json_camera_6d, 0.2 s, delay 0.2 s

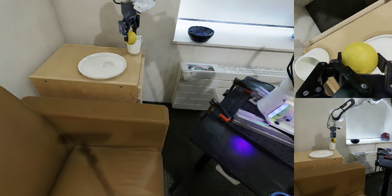R -87 -316 755, -4 70 71, -53 59 -61, 69. Camera 662, 6 -71 -70
{"arm": {"position": [-0.087, -0.316, 0.755], "rotation": [0.845, 0.402, -0.352, -0.533, 0.588, -0.608], "gripper": 0.069}}

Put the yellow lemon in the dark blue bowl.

{"arm": {"position": [-0.013, -0.343, 0.764], "rotation": [0.776, 0.469, -0.421, -0.628, 0.517, -0.582], "gripper": 0.029}}
